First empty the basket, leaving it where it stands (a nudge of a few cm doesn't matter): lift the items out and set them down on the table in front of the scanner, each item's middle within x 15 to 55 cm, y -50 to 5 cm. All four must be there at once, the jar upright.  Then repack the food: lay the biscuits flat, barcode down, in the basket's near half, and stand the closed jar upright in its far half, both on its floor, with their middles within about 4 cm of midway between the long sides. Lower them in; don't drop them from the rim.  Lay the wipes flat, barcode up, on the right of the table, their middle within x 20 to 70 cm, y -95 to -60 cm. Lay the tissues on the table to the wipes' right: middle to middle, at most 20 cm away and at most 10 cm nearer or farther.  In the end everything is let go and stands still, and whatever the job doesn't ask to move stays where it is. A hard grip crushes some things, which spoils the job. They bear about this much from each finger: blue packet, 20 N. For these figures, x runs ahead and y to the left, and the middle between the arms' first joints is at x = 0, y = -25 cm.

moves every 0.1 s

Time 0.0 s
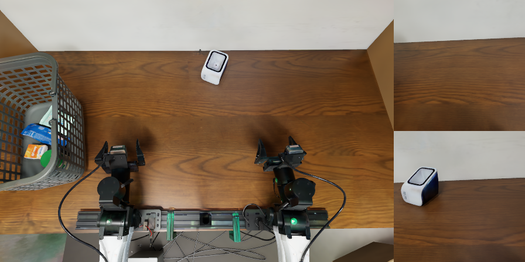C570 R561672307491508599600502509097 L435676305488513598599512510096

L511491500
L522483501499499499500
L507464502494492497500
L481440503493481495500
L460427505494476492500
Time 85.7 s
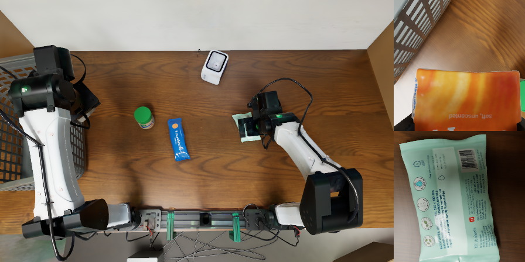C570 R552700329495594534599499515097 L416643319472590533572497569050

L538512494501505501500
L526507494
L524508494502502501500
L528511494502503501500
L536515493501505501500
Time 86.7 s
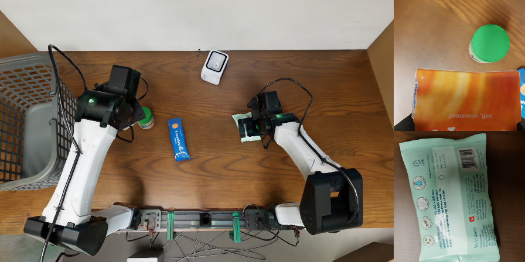C570 R552700329495594534599499515097 L445655318479591536585499553050

L522512493502502501500
L525514493503503501500
L532518492502505501500
L521513492
L521513493502502501500
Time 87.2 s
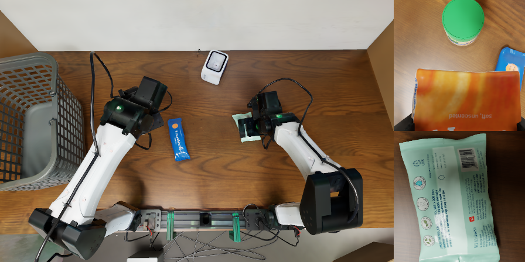C570 R552700329495594534599499515097 L457661317482591538589499545050

L524516493502503501500
L531521492502505501500
L520517493501503501500
L520519493501503502500
L524522494501504502500
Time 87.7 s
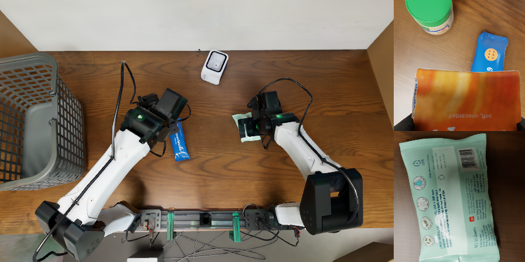C570 R552700329495594534599499515097 L469667315486590542593497536050

L531527492500505503500
L520522493500503503500
L520522493500503503500
L523523494502504502500
L529528492501505502500
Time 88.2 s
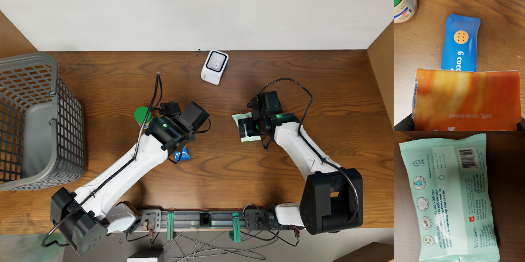C570 R552700329495594534599499515097 L482675313491589544596497526050

L518523492500503503500
L518523492501503503500
L522524493502504503500
L527530491501506503500
L516525492501503503500
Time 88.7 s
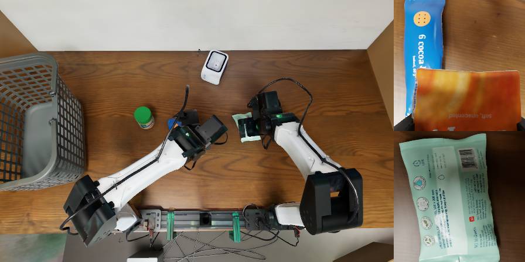C570 R552700329495594534599499515097 L494684311495589545599498517050

L515524492501503503500
L520525492502504503500
L526531491502506503500
L516526491501504504500
L512527492501503504500
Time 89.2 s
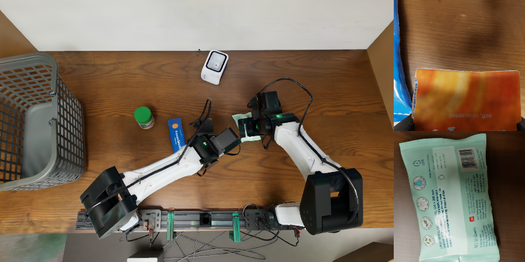C570 R552700329495594534599499515097 L505693309498588547600498508050

L515529493503503503500
L518535491502504503500
L510530491501503504500
L503527493501501503500
L499526496
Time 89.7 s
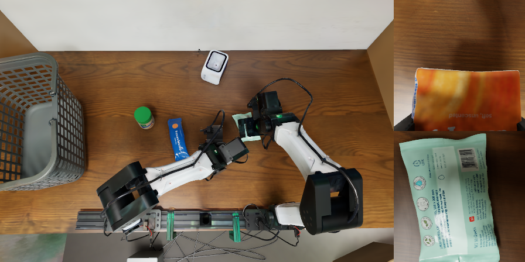C570 R552700329495594534599499515097 L513703307502587549600497502050

L497527495501500503500
L495526494500500504500
L495521495501500503500
L495515496501499503500
L494514496501499503500
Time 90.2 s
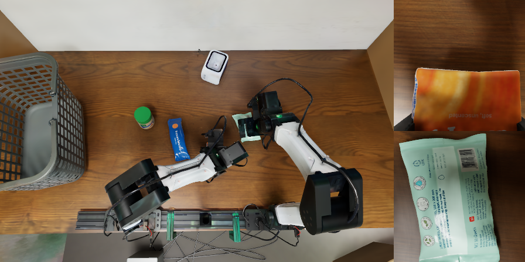C570 R552700329495594534599499515097 L513710307501587549600498501050

L494513497501499503500
L494514496
L493515496501499503500
L493515496
L492513496
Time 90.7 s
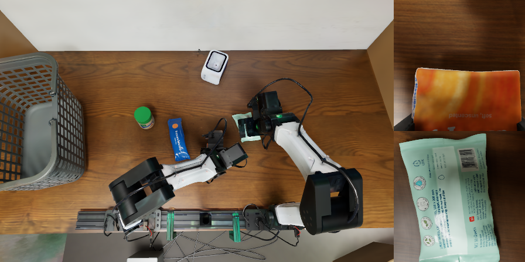C570 R552700329495594534599499515097 L514713306501587549600498500050

L493510496
L493508496
L494507497
L494506497
L493506497
L493506497
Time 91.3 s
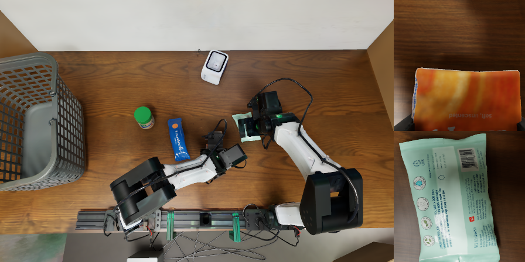C570 R552700329495594534599499515097 L513714306500587549600499500050

L495505497
L497503499
hold
hold
hold
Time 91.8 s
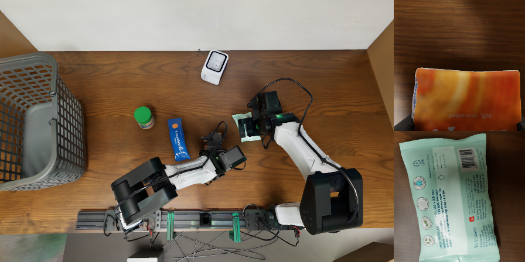C570 R552700329495594534599499515097 L512715306499587550600501501050

hold
hold
L500500500500500500522
L500500500500500500522
L500500500500500500512
hold
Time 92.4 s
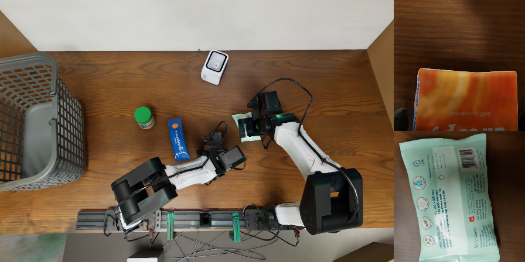C570 R552700329495594534599499515097 L512715306499587550600501501071

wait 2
L506488501501500498500
L513475503502500496500
L513455497502500495500
L515434494503500493500
L501426494501499492511
L487428497498497492511
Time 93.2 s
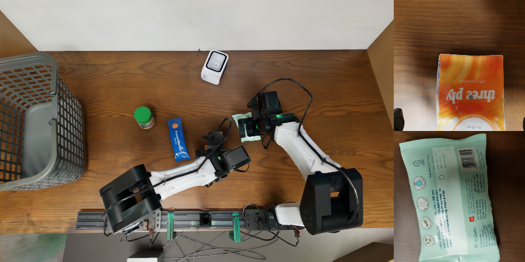C570 R552700329495594534599499515097 L510702301496588547600504501079

L474449501494495493506
L470467505492495493500
L467479505490495494500
L479486500492499495500
L475490498492500496500
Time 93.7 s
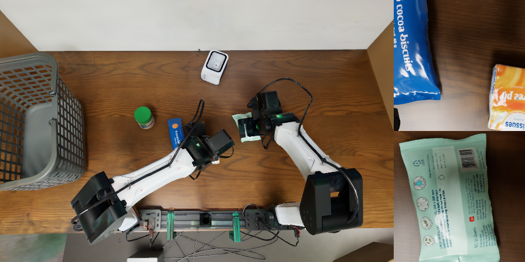C570 R552700329495594534599499515097 L497692303495592539599501511082

L470492497490500497500
L466491499490499497500
L474490499492500496500
L483498499494502496500
L489504499495502497500
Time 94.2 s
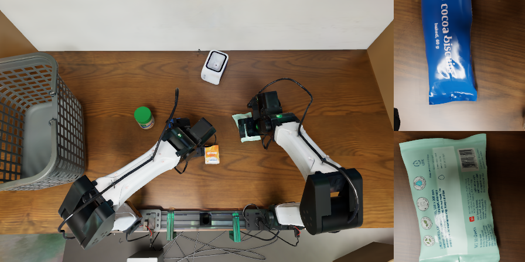C570 R552700329495594534599499515097 L485692304493595529599503515082

L492507499496502497500
L496505501497502496500
L496504501498502497500
L497503501498502497500
L497504500498502497500
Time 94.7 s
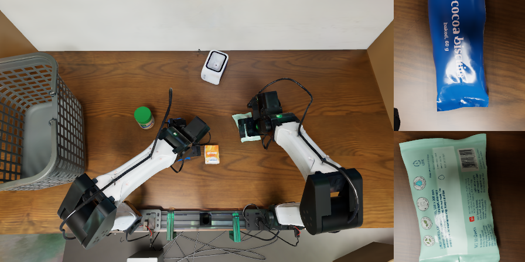C570 R552700329495594534599499515097 L482696305494596527599502515082

L497504501498501497500
L497504500497501498500
L498502500498502498500
L500501500498502498500
L500501499498502498500
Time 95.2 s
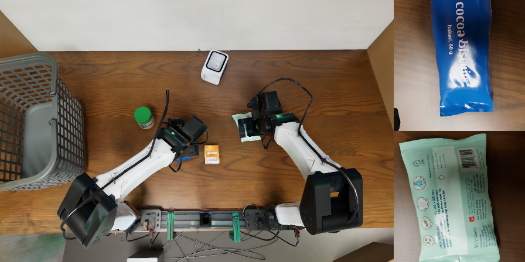C570 R552700329495594534599499515097 L481697306494596527599502515082

L501500499498501498500
hold
R499504501500498500500 L499502510498499498500
R497508502500495500500 L497504522499497498500
R495515502499493499500 L496507532500496499500
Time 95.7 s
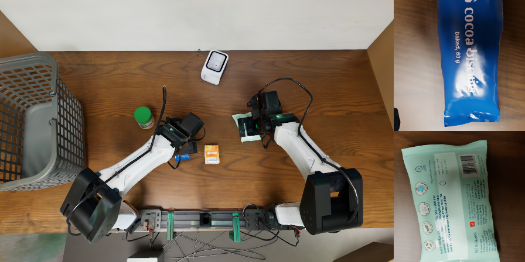C570 R551700330495593536599499517097 L479700309493597523598503519082

R494522500497491499500 L500504538501496498500
R495528500496492499500 L502506538502497497500
R494531500496493499500 L502510534503497497500
R495523499496495500500 L502506523502499498500
R496521498496496500500 L503508516
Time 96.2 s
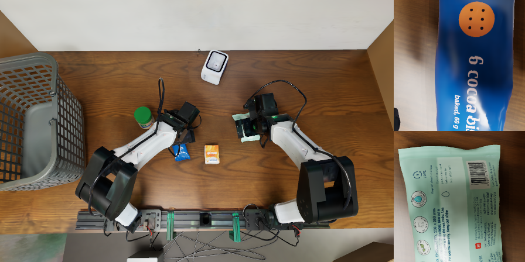C570 R550707332493593536597499522097 L477707319492597523597503524082

R496520500497497500500 L505508515503501498500
R497521500497497499500 L505511513502501498500
R498520497496498499500 L502511507
R498517497496498499500 L500511503
R498516498496498499500 L499510501
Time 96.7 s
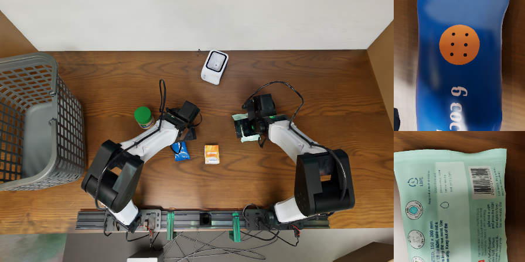C570 R550711333493593536597499523097 L478711323494596526597500524082

R498515498497498500500 L498511500
R498514499497498500500 L499510500
R498513498497498500500 L499509500
R498514497497498499500 L499509500
R498514498497498499500 L499509499
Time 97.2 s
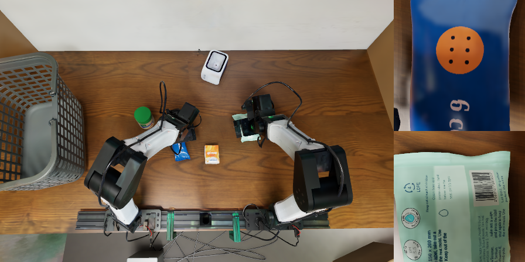C570 R550713334492593536597499523097 L478715324494596526597500524082

R499513497497498499500 L499506499
R499512496496498499500 L499504499
R498510496497498499495 L500502500499500499495
R498510496497498499495 L500501500499500499495
R499510496497498499494 L500501499499500499494
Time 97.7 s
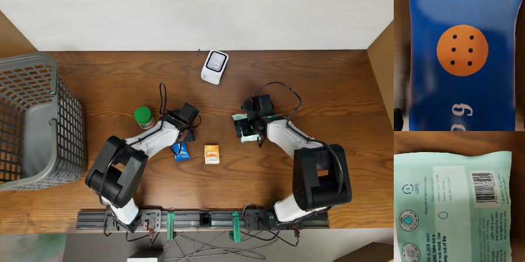C570 R550714334492593536597499523092 L478716323494597525597500524077

R499510496497498499494 L500501500499500500494
R499508497498499500494 L500501499500500500494
R498505498499499500494 L500501500500500500494
R499502498499499500494 L500500500500500500494
R499501499499499500494 L500500500500500500494
